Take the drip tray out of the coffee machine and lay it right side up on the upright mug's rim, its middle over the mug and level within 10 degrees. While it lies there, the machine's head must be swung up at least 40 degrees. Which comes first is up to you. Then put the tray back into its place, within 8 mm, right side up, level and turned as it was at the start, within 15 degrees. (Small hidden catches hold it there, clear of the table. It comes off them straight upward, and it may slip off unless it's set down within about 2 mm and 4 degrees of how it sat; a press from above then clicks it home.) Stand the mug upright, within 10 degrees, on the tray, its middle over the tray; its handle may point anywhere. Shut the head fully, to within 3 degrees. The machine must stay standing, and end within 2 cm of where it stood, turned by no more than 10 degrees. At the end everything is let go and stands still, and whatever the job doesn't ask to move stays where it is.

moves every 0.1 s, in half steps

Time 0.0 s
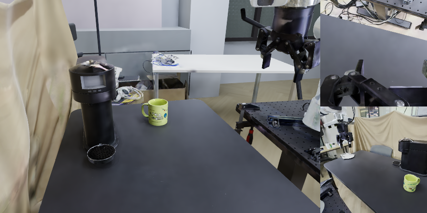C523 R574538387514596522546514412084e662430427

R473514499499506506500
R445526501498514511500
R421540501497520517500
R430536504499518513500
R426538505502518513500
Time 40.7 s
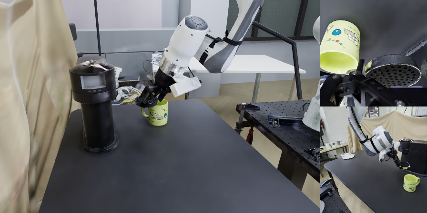C523 R489582446460586532435498424082e595451419

R540490579
R538494576499498498490
R535496568
R526494545
R521494537
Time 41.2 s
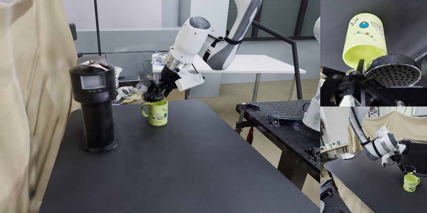C523 R495583461461586532434497425082e595450424

R517496532
R516496530
R516498530
R514498527501496497490
R511500524
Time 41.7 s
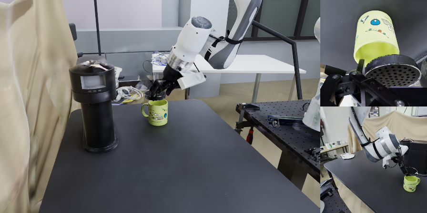C523 R497583467461586532433497425082e595450426

R509500523
R508500519
R508500519
R506500513
R506500508
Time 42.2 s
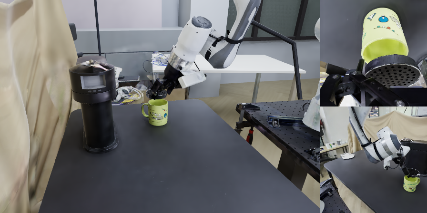C523 R498583470461587532433498426082e595450427

R503500505
hold
hold
R505512504500496500490
R506522505
R507528507
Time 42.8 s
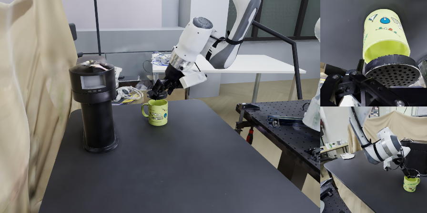C523 R499584470461587531435497424082e594451427

R505530507503502501490
R501528502
R496526498
R493520497
R490518500
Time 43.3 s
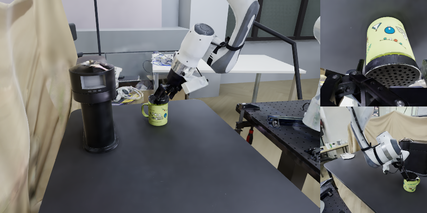C523 R501589470461587531435498424082e591454424

R488516504
R487510506
R486506505
R486504505
R486502505
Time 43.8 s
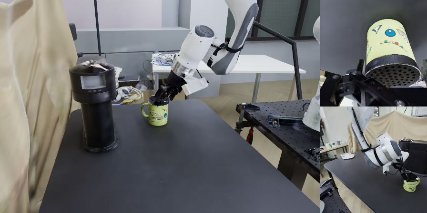C523 R501591470461587531435498424082e590455422

R486502505
R486502505
R488502504
R491502501
R496502501
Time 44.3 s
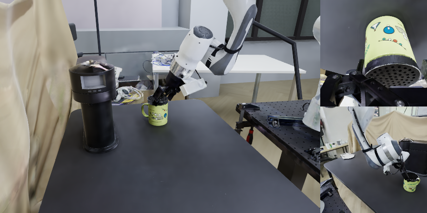C523 R499591471461586532434498425082e589456421

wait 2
R504502502
R504502502
R504502502
R504502502
R504502502
R504502502
R504502502
R503502501499500498514
R504502499
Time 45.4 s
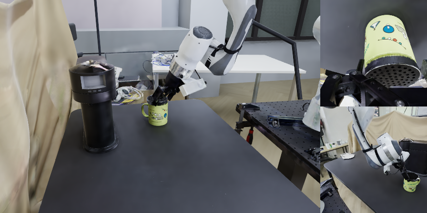C523 R499591471461586532434498425082e589457421

R504502499
R503502498
hold
R499496496
R498494497
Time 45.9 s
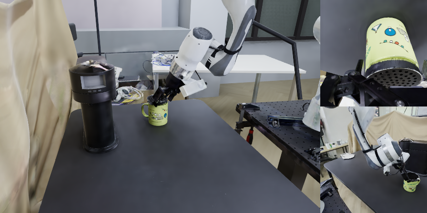C523 R500592471461587532434498425084e588457422

R499492498
R497492499
R497490499
R497490499
R505486494
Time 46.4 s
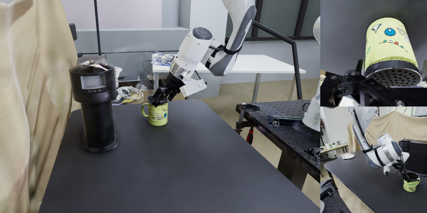C523 R500592471461587532434498425084e589457422

R514484485
R526468477
R537452469
R539424468
R537400472
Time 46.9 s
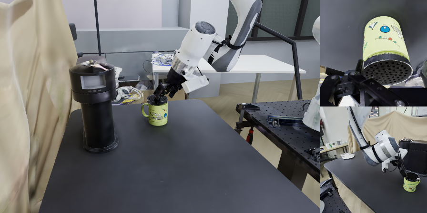C523 R501585468461586533434499425084e594452421

R519390458503500505500
R504390439506500513500
R490412422511498516500
R480436414514500517500
R470452414517500517500
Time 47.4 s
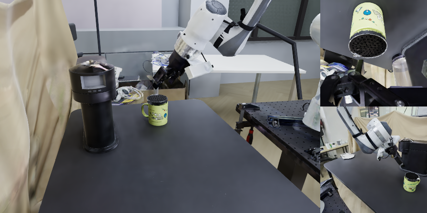C523 R499567456454581537435498424084e607442417

R475470442514500513500
R465468449516500516460
R455464453517500517460
R447458444519498521460
R452468455517498517460
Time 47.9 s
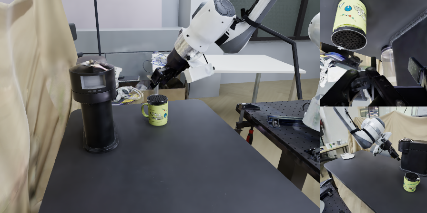C523 R495561444449575542435498424046e611442409

R448474449518498519460e495528426
R443478445519498521460
R436476435521496524468
R442480448519496521484
R440480442521496520500
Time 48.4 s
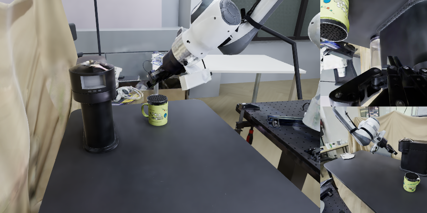C523 R489558433442566548435498424000e612444400

R436476439522496521500
R432472430521496524500
R442478440516496520500
R442480433518496522500
R439482430518496522500
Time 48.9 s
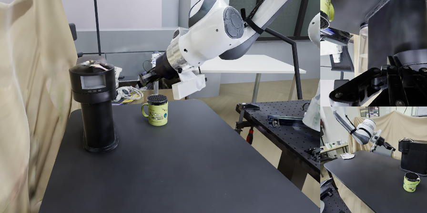C523 R481554422436556553436500423000e612449391

R433478420519496524500
R443484432516496520500
R441484429516498520500
R441484424516498523500
R435482416517498525500
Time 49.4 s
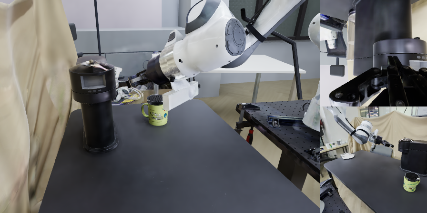C523 R474550410431545557436501423000e611454384

R444486429515496521500
R434490439515496521500
R423492451515496521500
R413496480510498518500
R412504503506498513500
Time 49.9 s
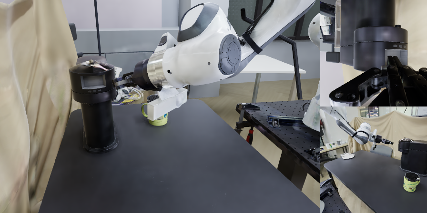C523 R466547403428535560437502423000e609461378

R418512518504496509500
R427514524502496506500
R437516514502494503500
R447514505502492503500
R458514492501492502500
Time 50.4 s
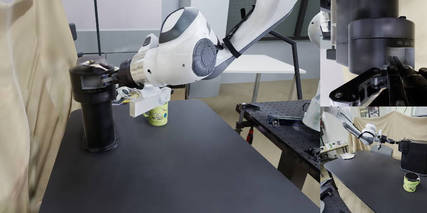C523 R456546410428532562435501424000e602467379

R463516489501492502500
R465516492501494502500
R467516494501494502500
R466518497503494501500
R464518498503494501500
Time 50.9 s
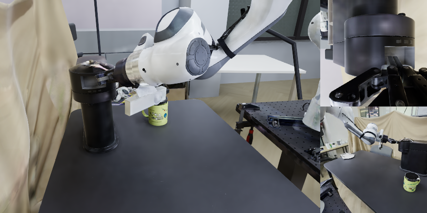C523 R453546411428531561435500424000e600468380

R469518494503494501500
R473516492501494502500
R478516489501492502500
R479514488501492502500
R480514485501492502500
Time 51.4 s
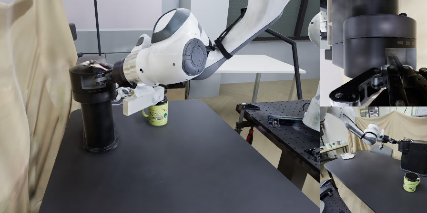C523 R452547412428532561436501423000e599470380

R480514485501494502500
R482512488503494501500
R487508492
R492504496
hold
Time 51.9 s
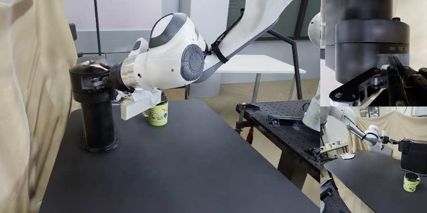C523 R449549410426531559438502421000e597472379

hold
R504496499
R506498501
R506500501
R506500501
R506500501
R506500501
R506500501
R506500501
R506484501
R506470501
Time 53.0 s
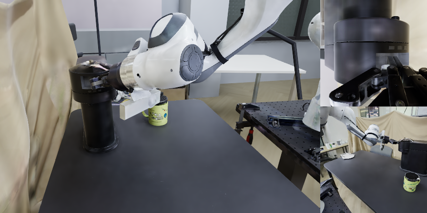C523 R449548410426530559438501422000e597473379

R506452498495500496500
R509438496492500491500
R510424500490500485500
R506406505490500482500
R503396515489500481500
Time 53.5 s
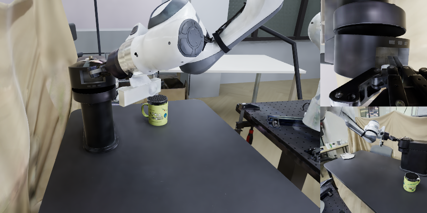C523 R449541409427538558438499422000e599466383

R500392524489500481500
R498394536489500481500
R496398544490500482500
R495402552490500482500
R492406559493502483500
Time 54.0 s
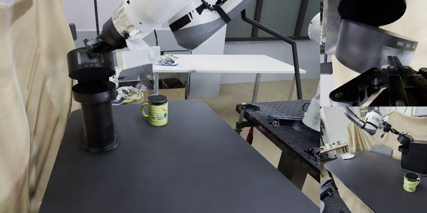C523 R449528412431551552439498421000e600456394

R492426552496502488500
R493444543502504492500
R496460532505504497500
R497468527508504497500
R497470527508504497500
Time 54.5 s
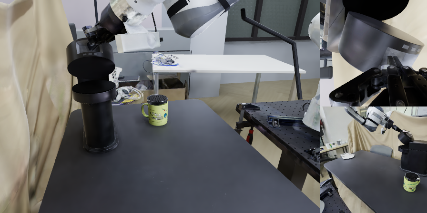C523 R448523414433555550439498421000e601453399

R495470525508504497500
R495470525506504498500
R495474521
R496482515
R497492507
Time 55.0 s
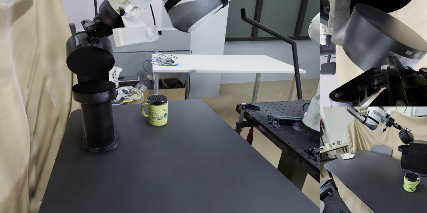C523 R448519418435555553438501422000e601452400

hold
R501506497
R501506497
R501506497
R501506497
R501506497
R501506497
R501506497
R501506497
R501506497
R518490480
R534472464
R564468466496500498500
R588468466495498496500
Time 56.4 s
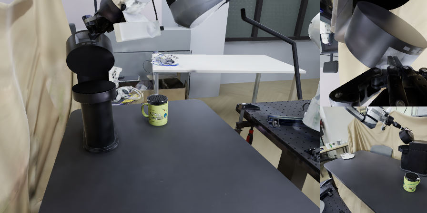C523 R450516416436554554436502423000e603450400

R587482474492496496500
R598504493490496492500
R602522507486498490500
R605532515486498490500
R595546522486498490500
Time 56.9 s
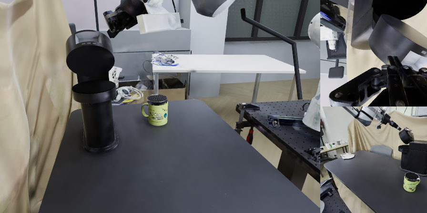C523 R464516419440560553435503424000e613442406

R588556525484498491500
R578564529484498491500
R568568531483496493540
R562568533483496493540
R557566533483496493540
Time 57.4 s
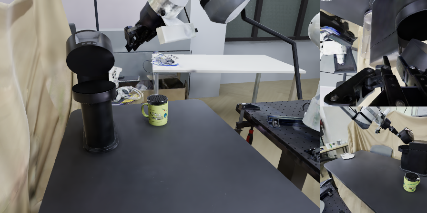C523 R476528430447568550434503425021e617438412

R544546518487496495540
R543544516487494495540
R546546517487494495540
R550556526484494494530
R541544518487494495518
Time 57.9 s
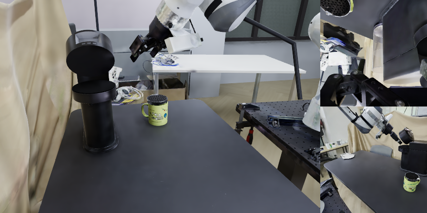C523 R482537438451572548432503426080e617437415

R544544521485494493500
R545546520485494493500
R549554525483494493500
R542542515484494494500
R543544516484496494500
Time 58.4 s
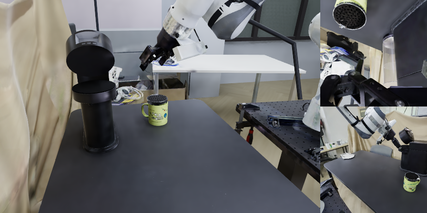C523 R490547448455577545433503426084e616437418

R544548518483496493500
R548556523482498491500
R537546515484498494500
R537548518484498494500
R535554519484498494500
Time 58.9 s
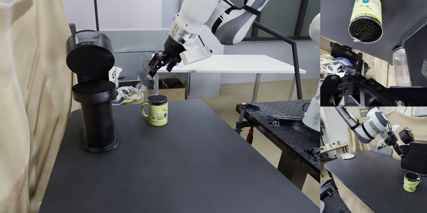C523 R498556456460582540432503427084e615437421

R540564526484498491500
R529552517487498495500
R524560520488498496500
R517562515489498498500
R516566516489498498500
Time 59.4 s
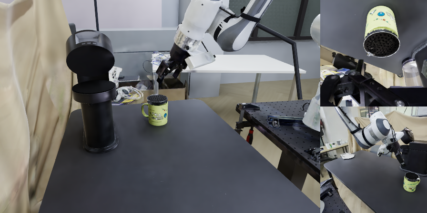C523 R505565464465587535432502427084e612439423

R511558509492498498500
R501552502493498500500
R493544493494498502500
R489540488494498502500
R486536487
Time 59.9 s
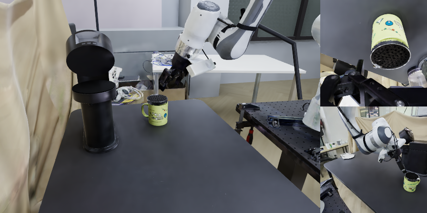C523 R507574467467588534432502427084e607441423

R483530490
R482526491
R480526492
R480526492
R480524492
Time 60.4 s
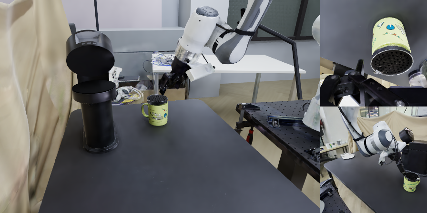C523 R507577467467588533432502427084e604444423

R482518491
R482512488
R484508487
R483506485496498505500
R484506487496498505500
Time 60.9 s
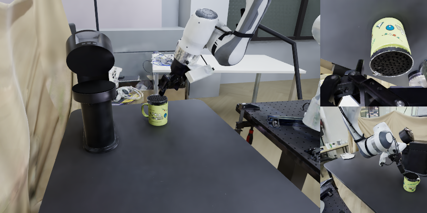C523 R506579467466588533432501427084e602445422

R488506489
R491506494
R496504498
hold
hold
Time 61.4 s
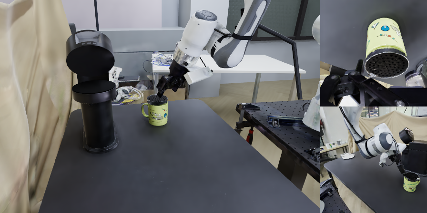C523 R504580466465588532433500426084e601446422

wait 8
R498518504
R495538506
R495540506
R493550507
R488552508
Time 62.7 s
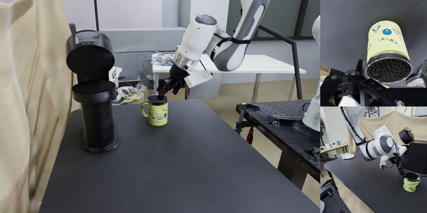C523 R505584467465588531433500426084e598448421

R486550507
R486544507
R484536509
R484528511
R484520509
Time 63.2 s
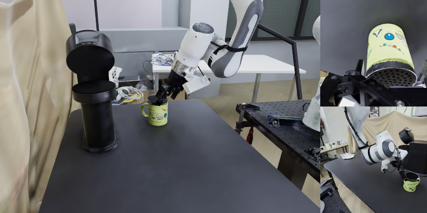C523 R503589468465588531434501425084e593452421

R482514510
R482510510
R484510511
R485510510
R490512510
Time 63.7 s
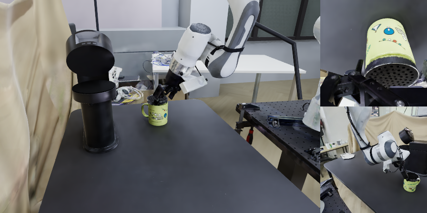C523 R500589470464588531433499426084e592454423

R493512505
R497512502
R498512501
R498510501
R498510501
R498510501
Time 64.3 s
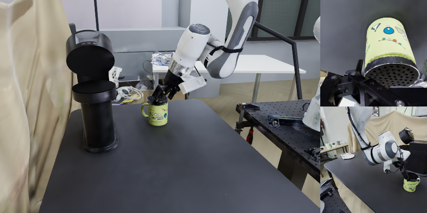C523 R500590470464588531433499426084e591454423

R499508503
R499504503
hold
hold
hold
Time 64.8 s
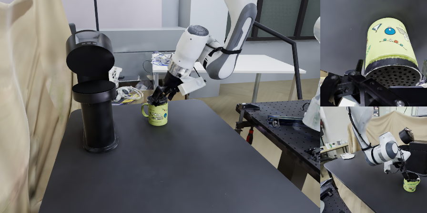C523 R500591471465588532433500426084e590455423

hold
hold
hold
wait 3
R498498501
R495498503
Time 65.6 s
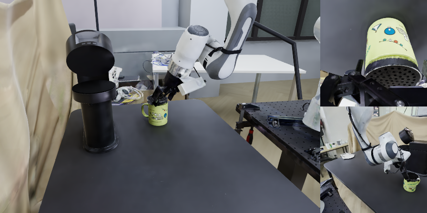C523 R500591471465588532433500426084e590455423

R493498505
R492498506
R493498507
R495498506
R496500505
